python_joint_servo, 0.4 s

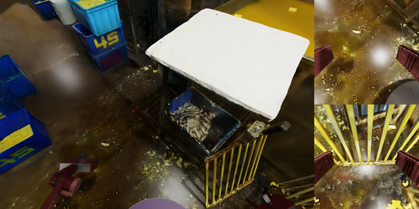R joints 111 -34 -142 -67 -12 -7 61, 282 -561 126, 55 22 -81, 40 -92 3, 92. L joints 75 89 -78 -84 9 46 -16, 469 402 219, 50 0 -87, -1 -100 0, 92. Base. Head 0 55. Camera 222 -1 1131, 57 0 -82, 0 -100 0
right.servo_j([1.939, -0.595, -2.473, -1.178, -0.205, -0.130, 1.066])
right.gripper.move(0.092)
left.servo_j([1.309, 1.551, -1.355, -1.460, 0.158, 0.811, -0.280])
left.gripper.move(0.092)
base.move(0.000, 0.000, 0.000)
head.move(0.000, 0.955)

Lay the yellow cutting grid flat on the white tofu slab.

base.move(0.019, -0.001, 0.037)
